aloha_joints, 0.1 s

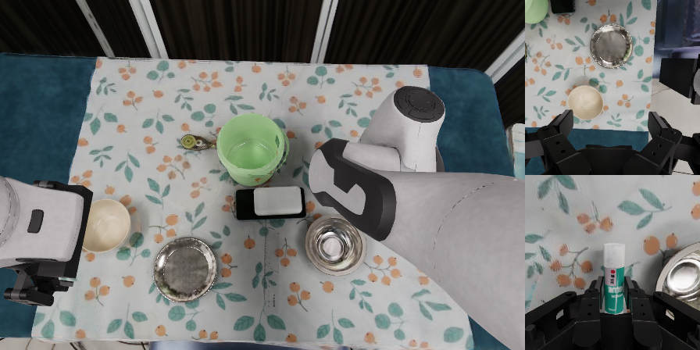R joints 24 20 -18 -130 14 147 50, 529 -207 77, -2 2 -100, -98 18 3, 23. L joints 0 -41 1 -154 0 113 45, 333 251 318, 2 -1 -100, -100 0 -2, 85. Camera 257 -8 834, 36 0 -93, 4 -100 1
[-0.009, -0.723, 0.018, -2.680, 0.001, 1.981, 0.786, 1.00, 0.411, 0.346, -0.320, -2.267, 0.238, 2.563, 0.866, 0.27]

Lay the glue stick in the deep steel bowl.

[-0.009, -0.723, 0.018, -2.680, 0.001, 1.981, 0.786, 1.00, 0.497, 0.141, -0.346, -2.523, 0.100, 2.649, 0.929, 0.00]
